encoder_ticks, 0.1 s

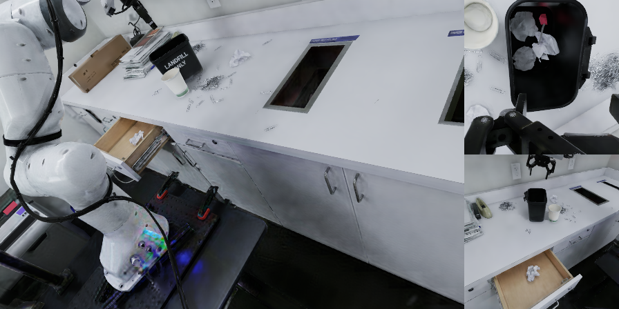R joints 20 35 17 -68 -14 115 69, 672 407 272, 20 11 -97, 51 83 20, 88. Camera -8 -664 548, 39 65 -66, 52 -74 -42
2280,2448,2242,1274,1888,3355,2831,88

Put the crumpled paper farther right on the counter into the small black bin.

2274,2425,2247,1265,1898,3338,2822,88
